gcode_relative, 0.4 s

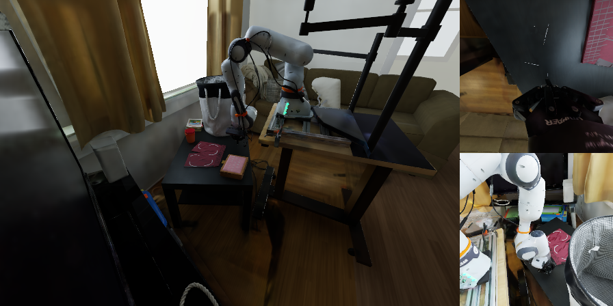R 334 -8 25, 1 -17 -99, 100 1 1, 1. Camera -36 1172 744, 29 -78 -55, -94 -35 0

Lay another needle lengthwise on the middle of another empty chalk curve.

G91 G1 X69.8 Y66.8 Z11.8 A3.3 B0.8 C31.3 S0.0
